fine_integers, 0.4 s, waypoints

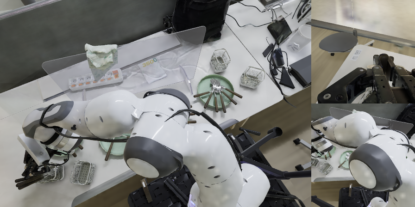R 401 607 217, -31 87 -39, 94 34 -1, 15. Camera 138 173 1039, 34 -17 -92, -45 -89 0
40069,60750,21691,-11879,-16799,-7794,1454

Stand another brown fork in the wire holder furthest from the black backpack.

40023,61185,21617,-11813,-16752,-7824,0
